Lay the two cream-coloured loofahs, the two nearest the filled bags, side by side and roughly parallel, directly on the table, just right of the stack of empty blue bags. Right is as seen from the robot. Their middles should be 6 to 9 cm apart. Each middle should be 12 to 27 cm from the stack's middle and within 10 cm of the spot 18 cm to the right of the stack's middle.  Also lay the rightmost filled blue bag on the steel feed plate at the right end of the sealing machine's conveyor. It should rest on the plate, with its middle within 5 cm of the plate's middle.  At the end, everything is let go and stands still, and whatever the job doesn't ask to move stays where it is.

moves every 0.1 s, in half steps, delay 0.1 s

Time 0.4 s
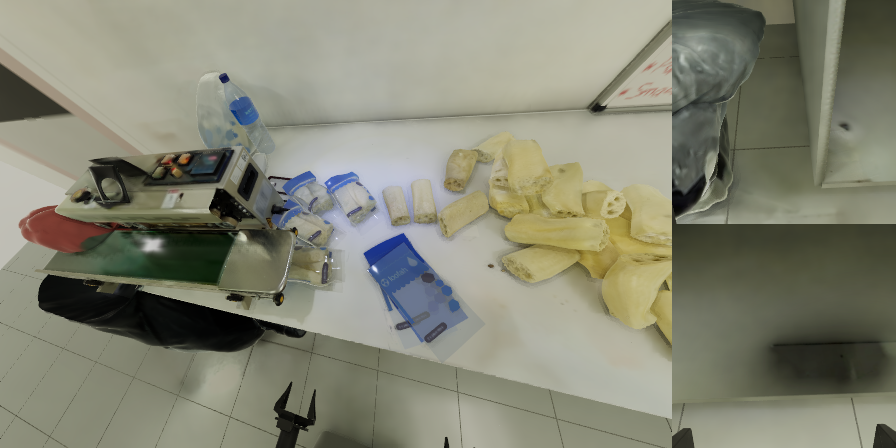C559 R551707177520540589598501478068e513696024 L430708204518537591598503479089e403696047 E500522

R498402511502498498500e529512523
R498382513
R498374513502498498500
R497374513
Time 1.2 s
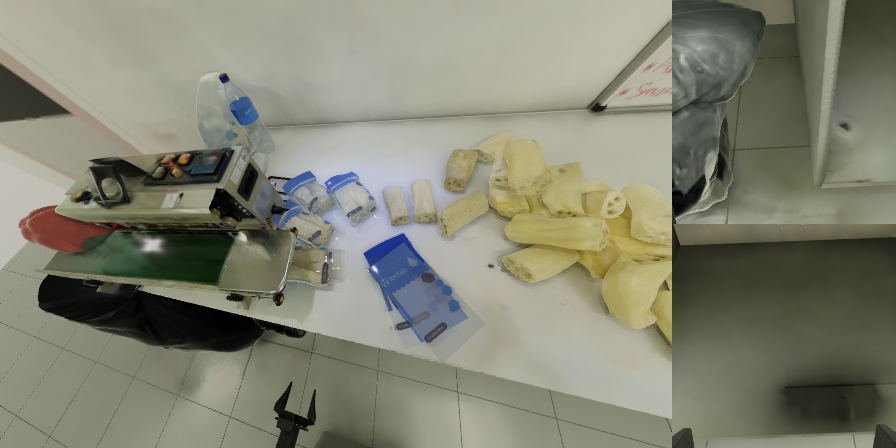C559 R549668179519539590598503478068e521702039 L430708204518537591598503479089e403696047 E500522

R497382507493496495500e824440579
R494342509495496495500e836422627
R495358505495496495500e804418620
R495340503491494494500e767398627
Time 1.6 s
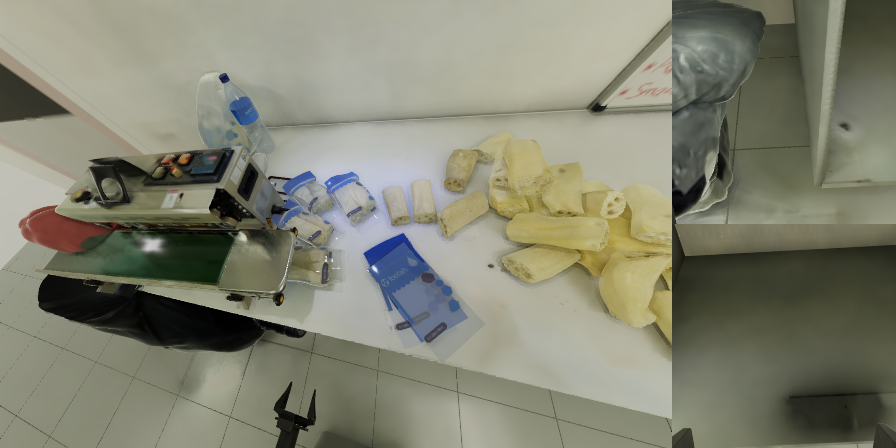C559 R549660181518539590598504478068e544699043 L430708204518537591598503479089e403696047 E500522

R494322501496490493500e735378621
R497392496490496490500e691386575
R498382498490498490500e633402573 L500490500
R498378502498492492500e603402565 L502496500
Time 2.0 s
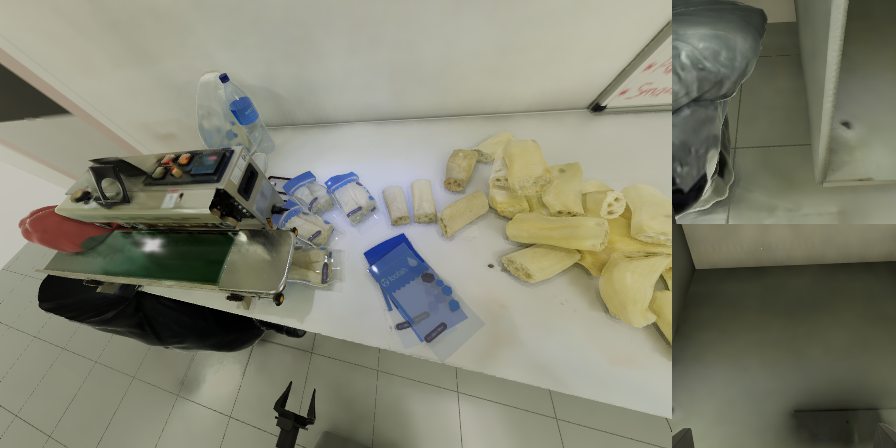C559 R548643181516540590598504481068e566690053 L429708205518537591598503479089e403692047 E500522

R503402505501498494500e548414535
R507440505499506494500
R501442504498502500500
R497450505492502502500
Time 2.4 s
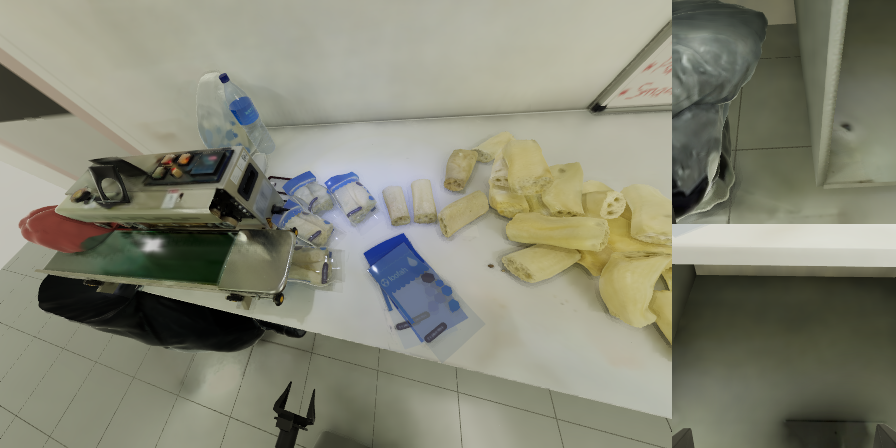C559 R547629181515540590599500483068e576677059 L429708205518537591598504479089e403683047 E500522

R506412509504500499500 L500506498
R506434507500502500500 L500504500
R503458505496506499500
R504434507500502498500
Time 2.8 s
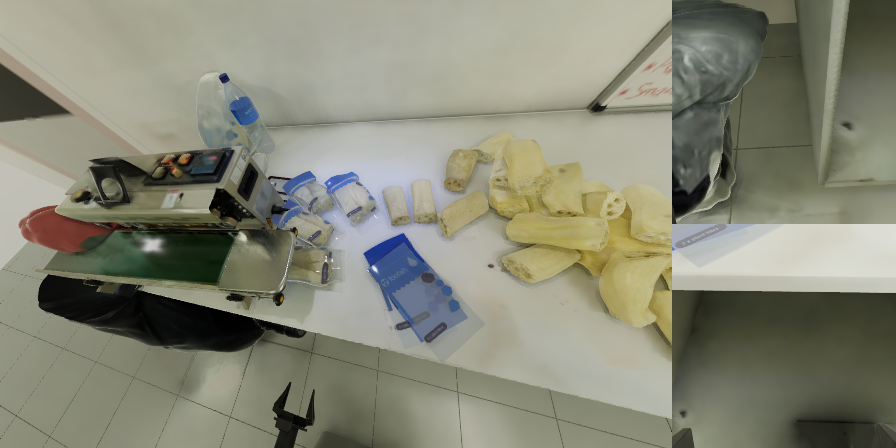C559 R547619182514541590599501484068e576667060 L429707204518537591598504479089e403674048 E500522

R497446507494502501500 L500506500
R504416507502498500500 L500508498
R506434507500502500500 L500506498
R505458505496506499500 L500504500
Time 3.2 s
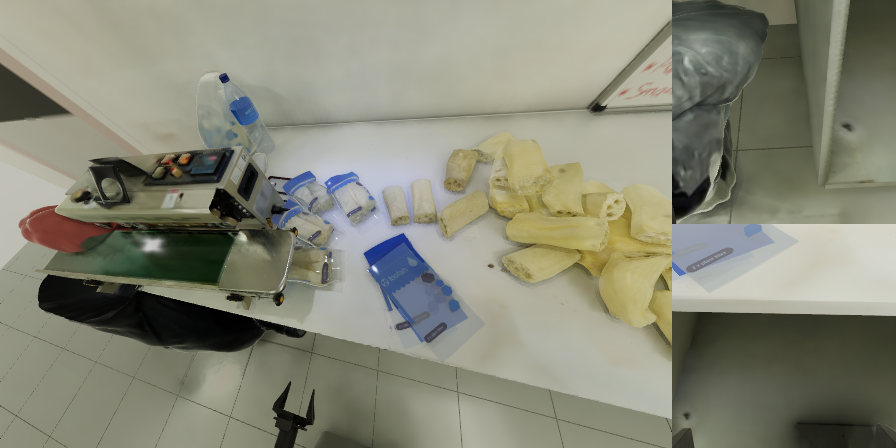C559 R546610182513542590599501485068e576657060 L429707205518537591598504479089e404664050 E500522

R504434507500502500500 L500506500
R497448505494502501500 L500506500
R504422507502500500500 L500506498
R506440507496506499500 L500506498
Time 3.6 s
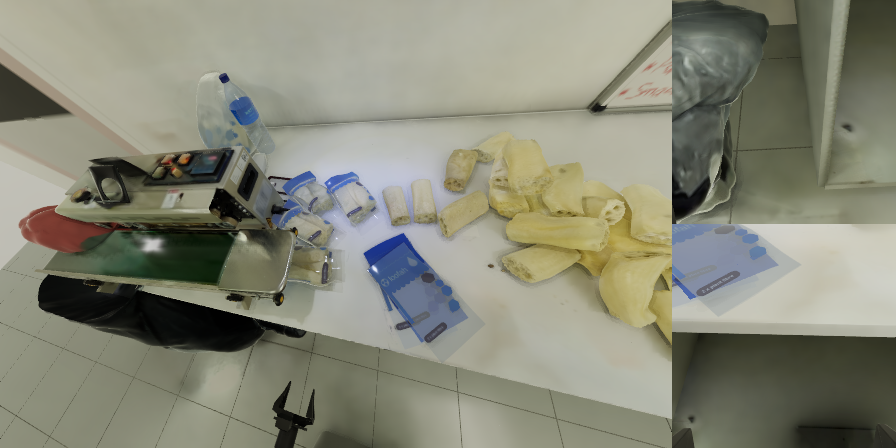C559 R545601183513542590599501485068e576647060 L429707205518537591598504479089e404655052 E500522

R504426507502500500500 L500506498
R503440505496504499500 L502506500
R501442506498502498500 L502504500
R503460505496504499500 L500504500
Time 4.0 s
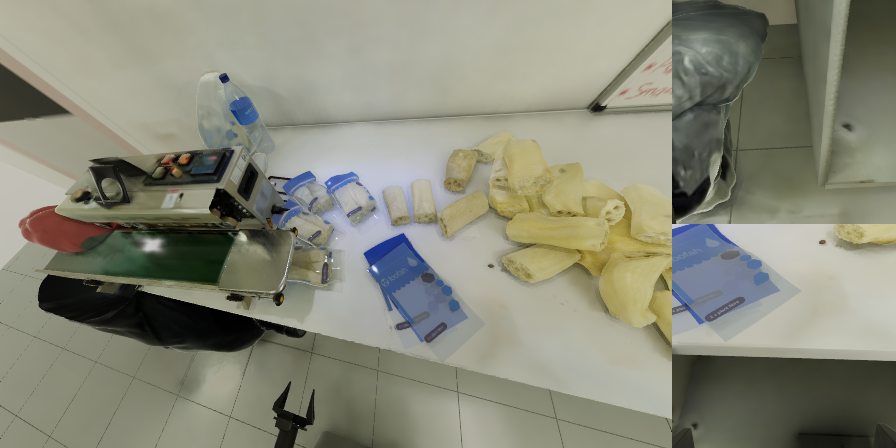C559 R545590183512542590599501486069e576637060 L429707205518537591598504479089e405647055 E500522

R503454505496504499500 L500506498
R503462505 L500508498
R503466505 L500506498
R503480505 L500504500
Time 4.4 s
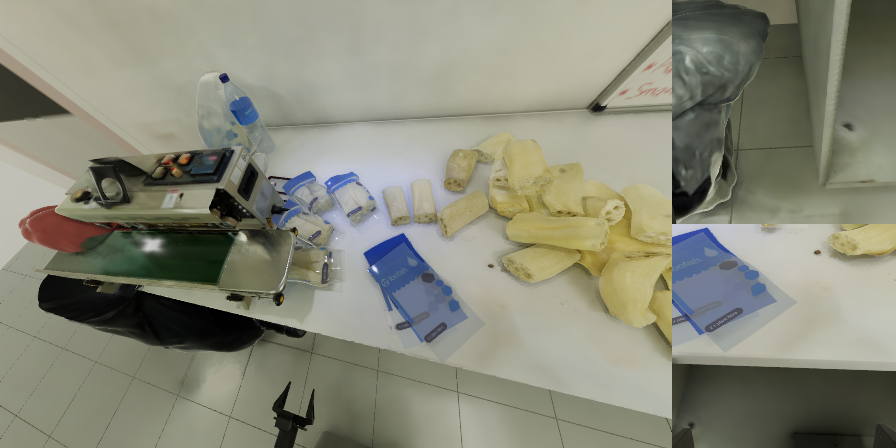C559 R545584183514543589599500485069e575629060 L429707205518537591598504479089e406639058 E500522

R505492503 L500510498
R505496503 L500512500
R505498503 L500512498
R505498505 L500506500
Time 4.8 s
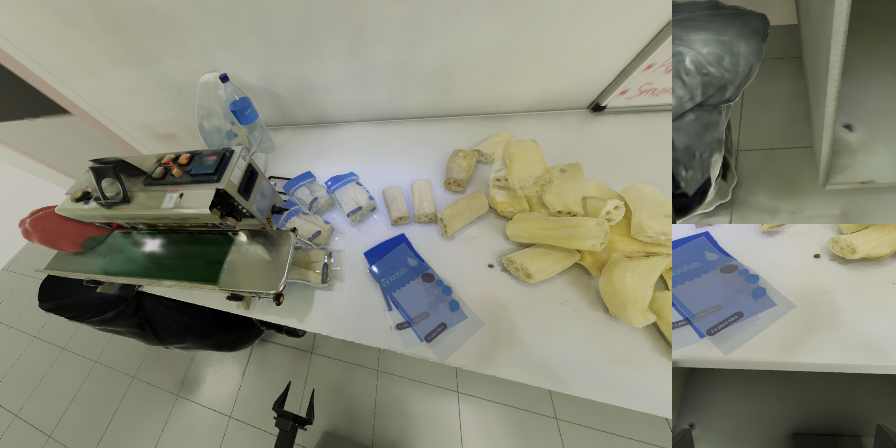C559 R545583183514543589599500485069e575627060 L429708205518537591598504479089e407637059 E500522

R505498503 L502500500
R505498503
hold
hold
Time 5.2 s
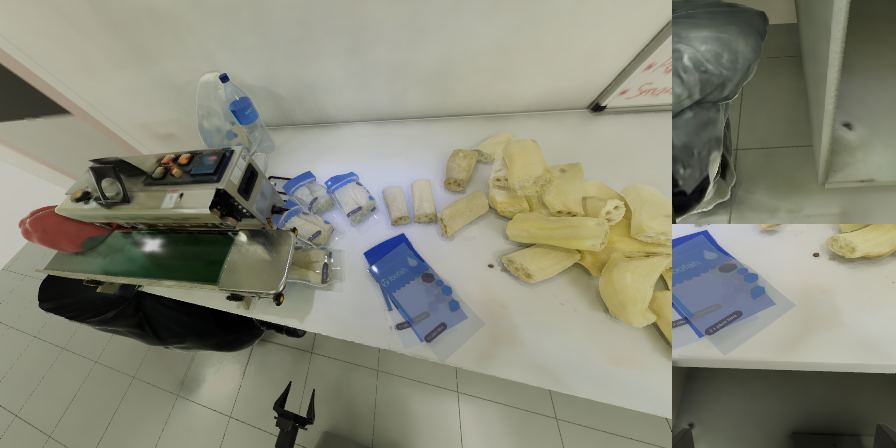C559 R545583183514544589599500484069e575627060 L429708205518537591598504479089e407637059 E500522

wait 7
B505499503
B510498507
B514498511
B518497512
B520497513
B520496513
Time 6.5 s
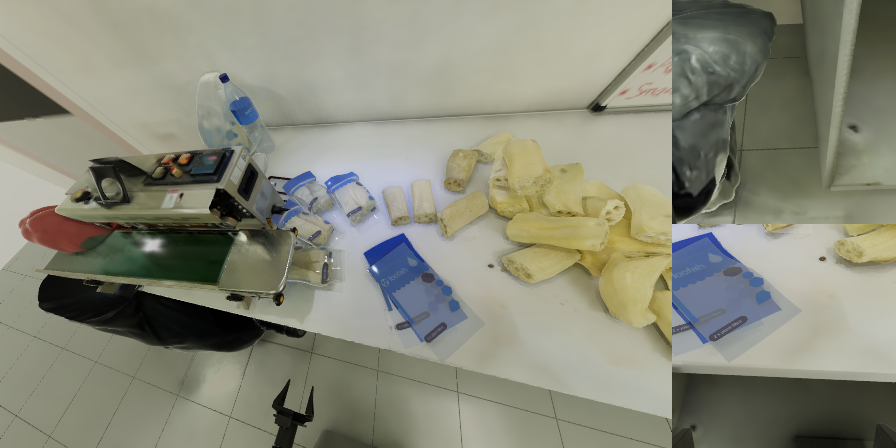C559 R544583188513544589599500486069e576627065 L427708207516537591598504481089e408637061 E500522

B520496513
B520496513
B520497513
B520497513
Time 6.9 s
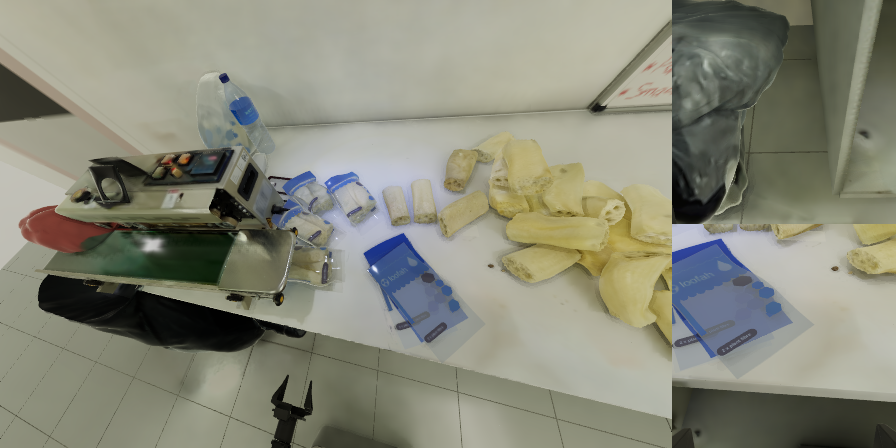C559 R543583195510544589599500489069e578627072 L426708210514537592599504484089e410637064 E500522

B520497513
B520496513
B520496513
B520496513
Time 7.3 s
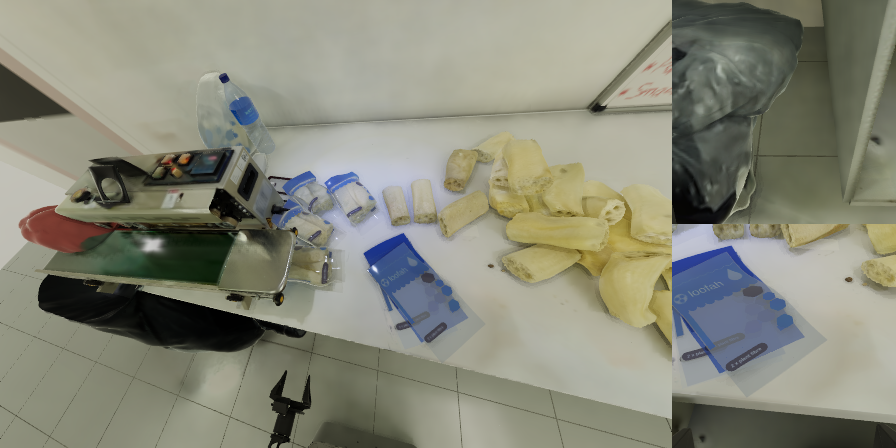C559 R541583201508544590600500492069e580627080 L423708214511537592599504487089e412637067 E500522

B520496513
B520496513
B520496512
B520496512
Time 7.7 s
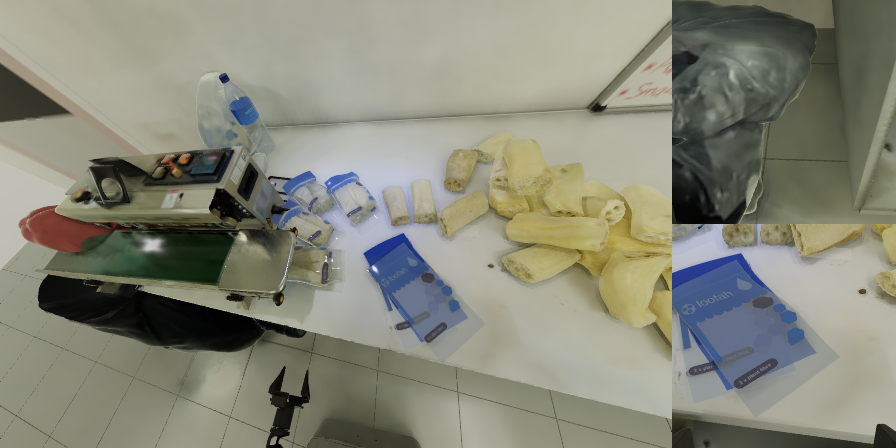C559 R539583208505544590600500495069e582627088 L421708217509537593599504489089e414637070 E500522

B521497513
B521497513
B521497513
B520497513
